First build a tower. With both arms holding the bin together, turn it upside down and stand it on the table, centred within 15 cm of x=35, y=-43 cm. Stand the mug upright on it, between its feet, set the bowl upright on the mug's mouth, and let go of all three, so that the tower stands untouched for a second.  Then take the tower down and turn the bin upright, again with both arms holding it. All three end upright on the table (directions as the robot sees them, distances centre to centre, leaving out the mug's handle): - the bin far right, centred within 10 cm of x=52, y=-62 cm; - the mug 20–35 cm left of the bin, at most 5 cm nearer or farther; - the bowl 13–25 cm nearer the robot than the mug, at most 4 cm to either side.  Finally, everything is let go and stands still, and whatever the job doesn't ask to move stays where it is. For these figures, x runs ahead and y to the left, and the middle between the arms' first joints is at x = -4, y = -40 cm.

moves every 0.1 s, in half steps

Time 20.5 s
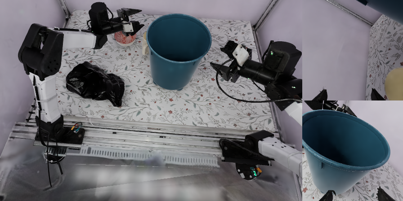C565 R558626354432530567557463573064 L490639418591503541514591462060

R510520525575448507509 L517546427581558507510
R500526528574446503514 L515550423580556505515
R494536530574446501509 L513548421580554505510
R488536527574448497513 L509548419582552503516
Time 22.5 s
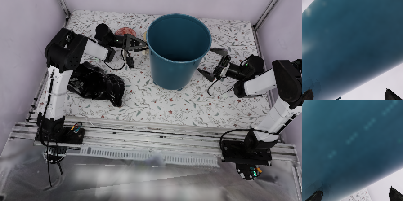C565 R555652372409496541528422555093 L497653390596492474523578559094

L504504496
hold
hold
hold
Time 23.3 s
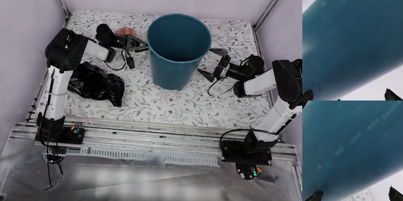C565 R555652371409496540528421555093 L497653390596492474522578558094

hold
R493502492500498500500 L507498488
R485500485500496500500 L515498477500504500500
R477500481500494500500 L520498469500506500500
R471502478500492500500 L524492466500508500500
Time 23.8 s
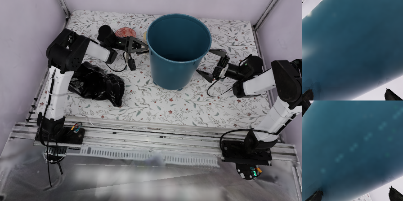C565 R553652370408496538526421556093 L499654386595492471523579557094

R475500480500492500500 L524492468502508500500
R479500481500492500500 L522490471502508500500
R475500480500490500500 L529492460500510500500
R471500478500488500500 L539492449500514500500
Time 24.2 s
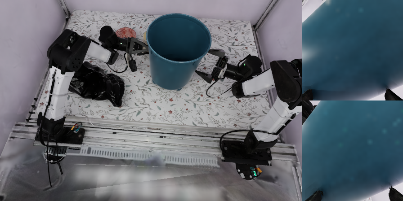C565 R551652369407497536525421557093 L500654385595492470524579557094

R464498476500486500500 L548492437500518500500
R460496477500486500500 L555492424498522500500
R460490477504488500500 L559486422500522500500
R458482477506486502500 L561478420502522498500
R460462477508488501500 L559458422504520498500
R460442477510488501500 L559436422506520496500
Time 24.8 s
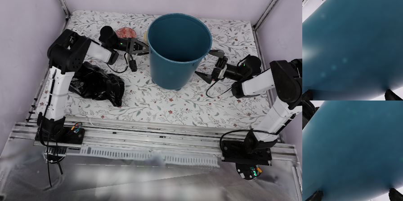C565 R551652369407497535524422557093 L500654385595492470524579557094

R458420475502486504500 L557414418498518498500
R454400473495486508500 L553396414488518501500
R450406471477484514500 L546400407472516508500
R448418473463482516500 L540414405457514513500
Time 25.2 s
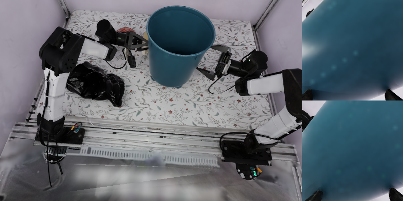C565 R550642367406495534525423559093 L500644384595492470524579556094

R446438473451482519500 L538432401447514517500
R446450475445482520500 L540444399441514518500
R446460473443484520500 L540452399441516520500
R446466473441484520500 L539456397441516518500
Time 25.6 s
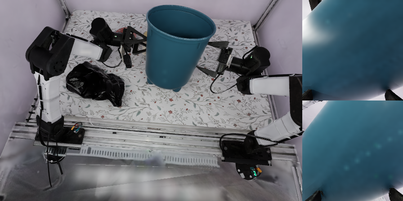C565 R548637365405495531528442577093 L497639380597492476516592535094

R444474474441484520500 L539460397443516518500
R444482474441484522500 L539466397443516518500
R444488472441486522500 L542468399445516518500
R444490470441486522500 L542466399445516518500
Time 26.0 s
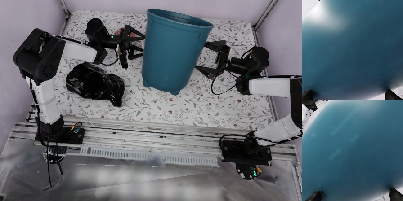C565 R546635363405494529530472591093 L494637376598494482507600506094

R444492468441486520500 L542468399445516518500
R444498464439486520500 L540468399445516518500
R443502462439486520500 L540470399445516518500
R443504460437486520500 L540470401445518518500
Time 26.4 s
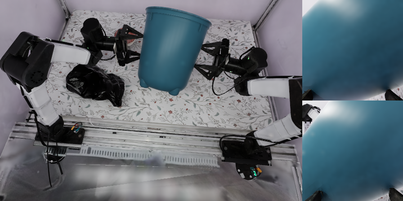C565 R543635362404493528529499596093 L491635373599498488499598480094

R443504458437486520500 L540470401445518518500
R443506456437486518500 L542470403445518518500
R443506454437486518500 L540470403445518518500
R443504452437484516500 L540468403445518518500
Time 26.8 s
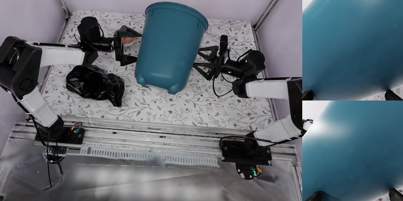C565 R541635361405492530526529592093 L489635371600505493493588454094

R443504450437484516500 L540466403445520518500
R443504448435482516500 L540466403443520518500
R442508444435482514500 L540468403443522516500
R442508444435480514500 L542466403441524516500
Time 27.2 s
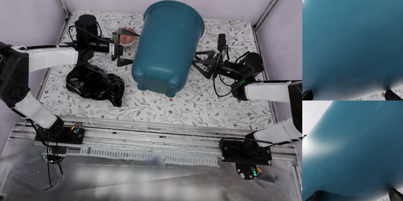C565 R539634359406492532523555580093 L487635370599513498489571431094

R444504443435480512500 L542462405443526514500
R444498441437478512500 L544456407443528514500
R444494437441478512500 L544450407445530512500
R444494433441476512500 L544448405445530510500
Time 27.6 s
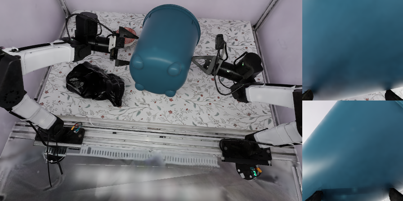C565 R538634359407494537519578560093 L486636369597523498487547412094

R441494432443472512500 L542448405444532508500
R439494428443470512500 L540446405444532506500
R439490426445468514500 L540444409444534504500
R439484424447468513500 L540440411446534501500
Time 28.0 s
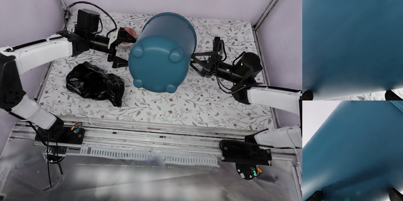C565 R537635358408498540513593534093 L484637366594532494487518402094

R437480424449466513500 L541440415446534499500
R437476424451466513500 L543442421446534497500
R437478426451464511500 L541446427442534496500
R437476428453464511500 L542448431441532494500
